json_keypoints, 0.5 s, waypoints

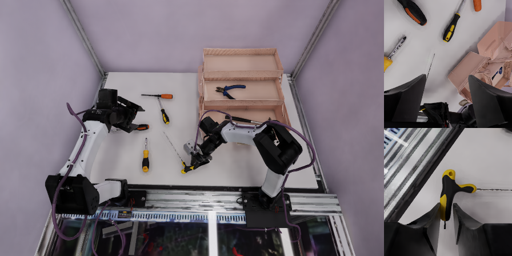R 141 5 62, -49 68 -54, 82 57 -4, 20. L 299 246 199, 61 -14 -78, 68 -40 61, 70. Camera -205 -8 944, 52 2 -85, 3 -100 -1
{"right": {"points": [200.6, -76.9, 126.4, 124.9, -6.2, 62.7, 157.6, 16.3, 61.2]}, "left": {"points": [225.6, 263.1, 292.8, 329.8, 228.6, 226.7, 268.4, 264.3, 172.1]}}

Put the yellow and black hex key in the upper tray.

{"right": {"points": [200.2, -79.0, 140.8, 131.4, -1.5, 79.6, 147.6, 10.2, 79.4]}, "left": {"points": [225.6, 262.9, 292.8, 330.1, 228.4, 227.1, 268.2, 264.4, 171.9]}}
